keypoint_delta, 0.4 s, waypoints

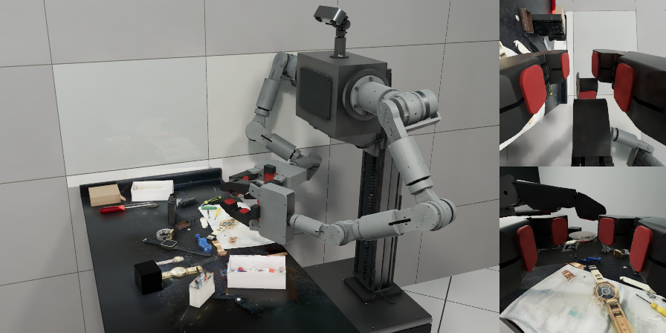R -41 718 1720, -68 0 -73, -73 1 68, 24. L -84 729 1712, -74 -1 68, 4 -100 3, 47. Camera 870, 0 34 94, 100 0 0

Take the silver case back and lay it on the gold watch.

R501499500493499505506499493 L499501500502443502497560496
